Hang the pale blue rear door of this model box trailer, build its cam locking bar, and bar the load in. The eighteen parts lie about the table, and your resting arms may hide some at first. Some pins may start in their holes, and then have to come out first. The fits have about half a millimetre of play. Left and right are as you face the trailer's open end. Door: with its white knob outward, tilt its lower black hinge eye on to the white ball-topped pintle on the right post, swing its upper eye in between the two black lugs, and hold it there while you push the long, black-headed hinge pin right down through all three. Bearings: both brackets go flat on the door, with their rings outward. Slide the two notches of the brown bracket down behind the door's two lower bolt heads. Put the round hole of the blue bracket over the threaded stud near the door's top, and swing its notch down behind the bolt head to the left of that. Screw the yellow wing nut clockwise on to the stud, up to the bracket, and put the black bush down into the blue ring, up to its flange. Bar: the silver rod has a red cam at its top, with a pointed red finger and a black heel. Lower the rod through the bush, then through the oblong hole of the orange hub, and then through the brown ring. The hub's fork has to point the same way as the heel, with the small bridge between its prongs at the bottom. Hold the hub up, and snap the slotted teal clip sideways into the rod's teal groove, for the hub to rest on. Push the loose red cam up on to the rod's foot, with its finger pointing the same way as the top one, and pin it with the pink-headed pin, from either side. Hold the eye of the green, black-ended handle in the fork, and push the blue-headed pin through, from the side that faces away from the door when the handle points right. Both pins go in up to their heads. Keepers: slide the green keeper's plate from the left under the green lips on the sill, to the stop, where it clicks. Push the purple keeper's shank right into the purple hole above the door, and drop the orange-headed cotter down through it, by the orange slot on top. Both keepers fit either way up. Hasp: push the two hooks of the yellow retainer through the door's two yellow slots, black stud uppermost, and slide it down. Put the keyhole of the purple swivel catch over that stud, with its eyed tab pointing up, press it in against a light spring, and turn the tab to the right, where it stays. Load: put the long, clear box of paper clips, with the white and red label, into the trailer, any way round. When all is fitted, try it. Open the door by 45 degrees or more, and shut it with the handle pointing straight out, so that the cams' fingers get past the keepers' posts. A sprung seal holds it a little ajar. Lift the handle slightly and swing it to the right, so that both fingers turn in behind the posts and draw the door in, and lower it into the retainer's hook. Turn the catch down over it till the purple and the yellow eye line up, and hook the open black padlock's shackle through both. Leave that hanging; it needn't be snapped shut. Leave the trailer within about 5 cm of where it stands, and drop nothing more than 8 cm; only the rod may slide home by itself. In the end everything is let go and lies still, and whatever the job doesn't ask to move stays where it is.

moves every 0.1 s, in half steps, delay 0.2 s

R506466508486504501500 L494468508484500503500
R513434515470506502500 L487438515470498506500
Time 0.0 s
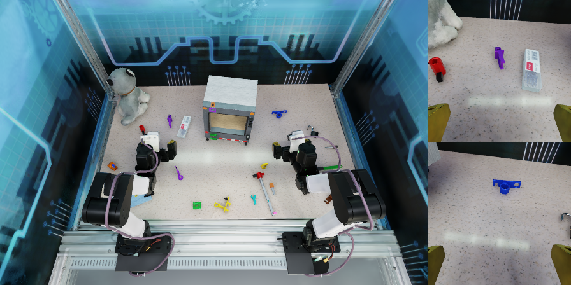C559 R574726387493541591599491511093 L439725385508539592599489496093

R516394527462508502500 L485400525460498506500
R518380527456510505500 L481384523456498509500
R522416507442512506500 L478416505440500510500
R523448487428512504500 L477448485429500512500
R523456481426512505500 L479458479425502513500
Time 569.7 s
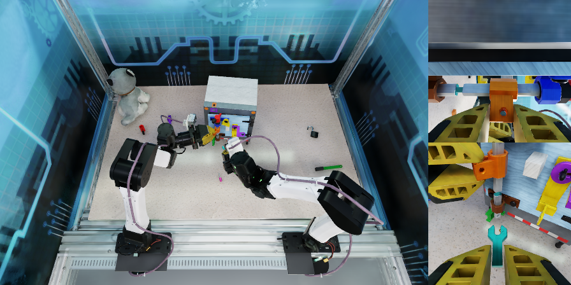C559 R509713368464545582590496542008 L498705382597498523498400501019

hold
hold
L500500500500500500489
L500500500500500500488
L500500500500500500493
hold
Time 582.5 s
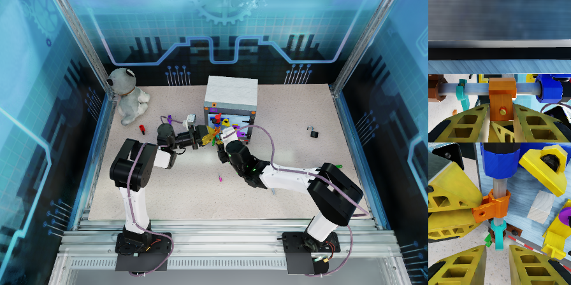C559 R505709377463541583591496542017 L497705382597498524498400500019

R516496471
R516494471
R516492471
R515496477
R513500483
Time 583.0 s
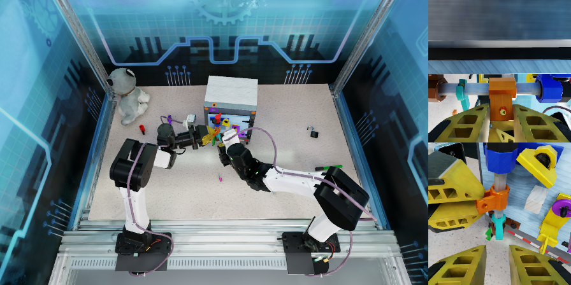C559 R506708374464542583591495542017 L497705382597498524498400500019

R511502485
R511504487
R511504487
R511504487
R507502490
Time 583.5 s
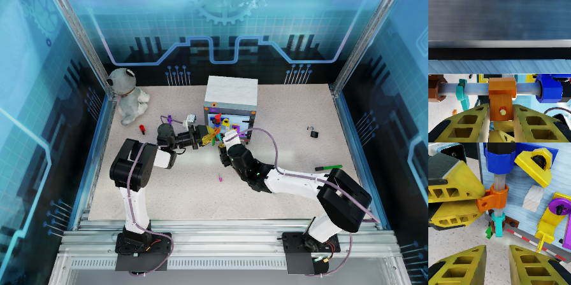C559 R507707373464542583591495542017 L497705382597498524498400500019

R504498494
hold
hold
hold
hold
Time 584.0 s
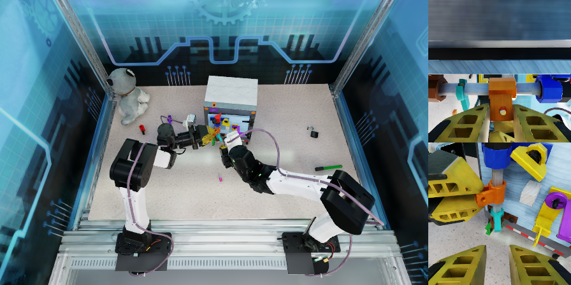C559 R508707372464543583591496542017 L497705382597498524498400500019

hold
hold
R517496475492500496500
R533494450484502495500
R533492450486502495500
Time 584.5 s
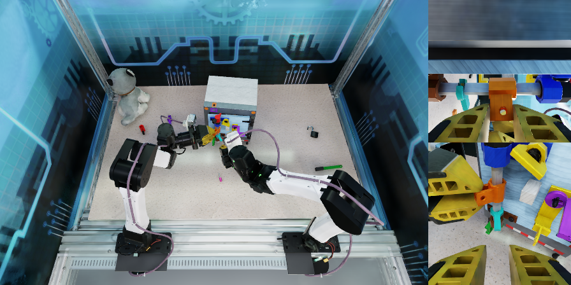C559 R508708371464544582591496542017 L497705382597499524498400501019

R542514459475506489524 L502504496502484496490
R552546471463508480524 L504508492504470494490
R560564468450510473513 L505512484504456494490
R558552462446508475500 L507512480504448494490
R552536465447508481500 L509508479504444496490
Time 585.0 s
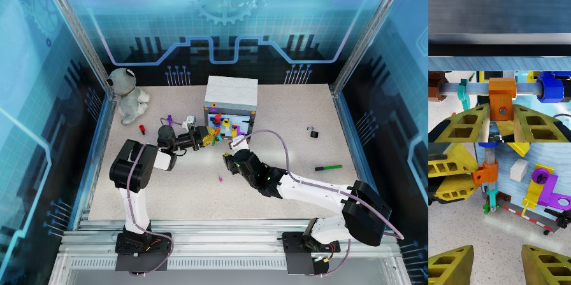C559 R516710362470558575592495540040 L498706381594498533498400501019

R552532461447506483500 L509508481504442496490
R553538457445506483500 L507512482504442498490
R555540453443506481500 L509514479504444498490
R553540451443506481500 L509518477502446500490
R553542449441504482500 L509520475500446500490
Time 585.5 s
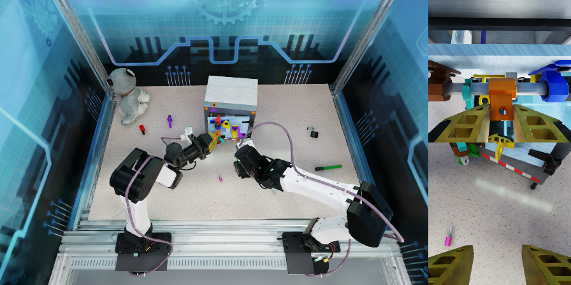C559 R528717356483581556593494535040 L500706378577496564495400499019

R553548449439504480500 L510524471500448502490
R555554447437504478500 L510526469498450502490
R553550449437506480500 L512530469496450504490
R553546453437506480500 L512534471496452504490
R554542463437508484500 L513534475496450504490
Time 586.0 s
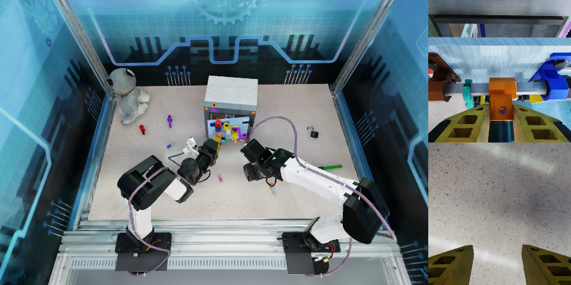C559 R537723349495594533595494532040 L503706375552494585495400497019

R552540471435508488500 L511534483496448504490
R551538481435508492500 L511536485494448504490
R543532485440508494500 L509536485494452504490
R529522484450504497500 L507534490494464504490
R523516481454502499500 L507536492494470506490
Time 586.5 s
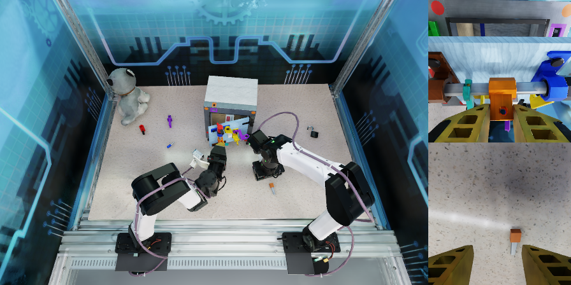C559 R549731349506600500597494522040 L506706371519494598495400494019

R521512481458502501500 L506536492492476506490
R521514485460504500500 L506536492494478506490
R519514483462504500500 L506536492494482506490
R515510481462504500500 L506536492494482506490
R511506479466502502500 L506536492494486506490
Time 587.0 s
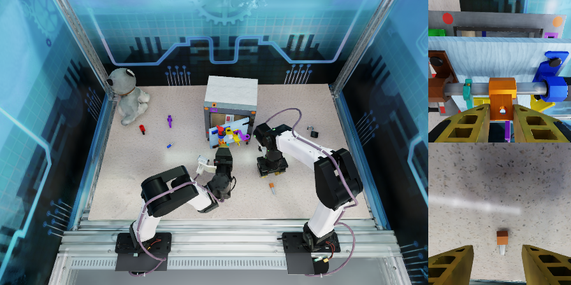C559 R553734350507599486598496519040 L507706370504495600496400495019

R507504478472500502500 L507536490494478506490
R504502474476498501500 L509536489494470506490
R502500474476498501500 L509536489494470508490
R503500476478498501500 L505536490494480508490
R503500476478500501500 L504536492496492508490
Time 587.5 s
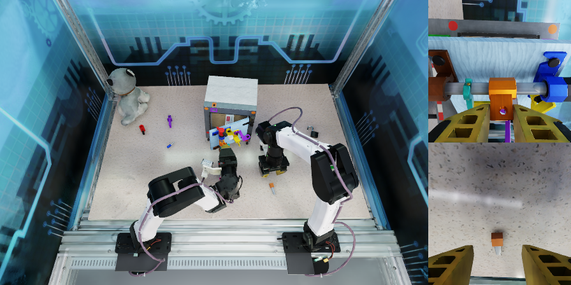C559 R555735351507598480598497517040 L508706369486496599496400495019

R503502478482500501500 L502536494496498508490
R505500480486500501500 L502536496496498508490
R503498486490500501500 L502536496496500508490
R502498494 L502534496496500508490
L502534496496500508490
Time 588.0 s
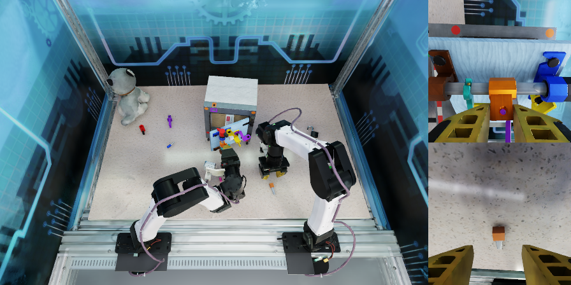C559 R555735348506596472598500518040 L509706369483495598496400495019

L500532496494500508490
L500532496494500508490
L500532496494502508490
L500532498494502508490
L500532498494502508490
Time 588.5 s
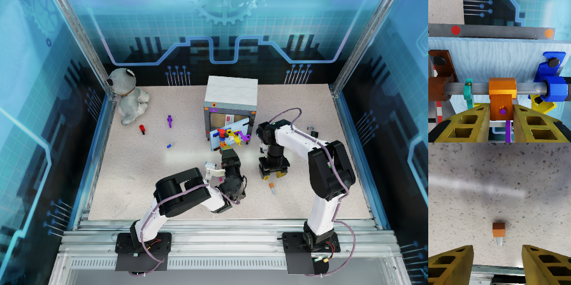C559 R555735347506595470598500518040 L509706368483495598496400494019

L500532498494502508490
L500532498494502508490
L500532498494502508490
L500532498494502508490
L500532498494502508490
L500532498494502508514
L500530498494502508506
L500530498494502508500
L496512498496500506500
L496494500
L496490500
L496490500
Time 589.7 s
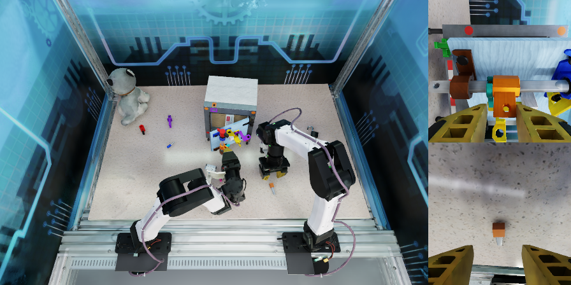C559 R555735347506595470598500518040 L509712368483497599498400496025

L498490500
L498490500
L498490500
L498492500
L498492500
L498492500
L498492500
L500494502
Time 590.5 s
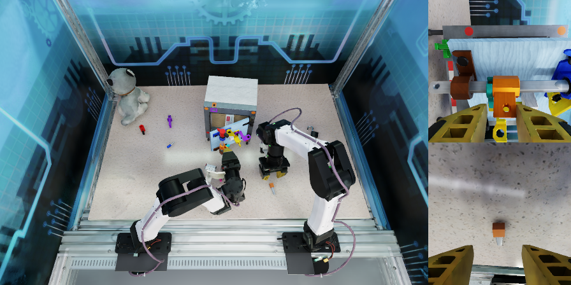C559 R555735347506595470598500518040 L509712368483497599500400497025

L500494502
L500494502
L500494502
L500494502
L500494500
L500494500
L502494500
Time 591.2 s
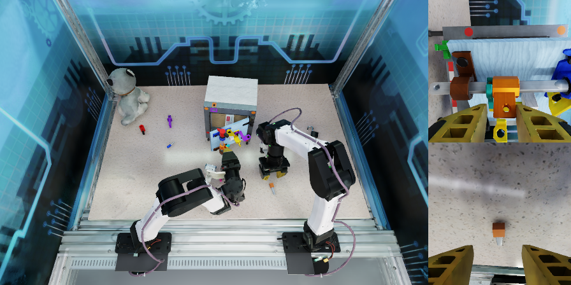C559 R555735347506595470598500518040 L509712368483497599501400497025

L500496500
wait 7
L500498500500500498526
L500498502500500500526
L500498502500500500513
hold
